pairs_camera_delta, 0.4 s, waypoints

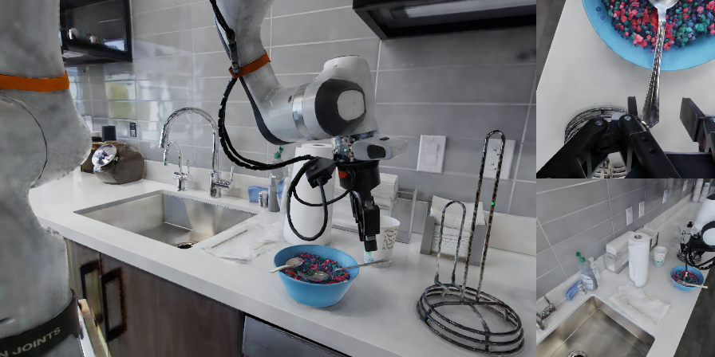R 197 124 610, 18 96 20, 6 -21 98, 44. Camera 370, 3 -98 -21

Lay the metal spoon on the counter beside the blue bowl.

position x=+9 y=+48 z=+13 rotation rx=+0.0 ry=+3.0 rz=+1.0 grip=-1
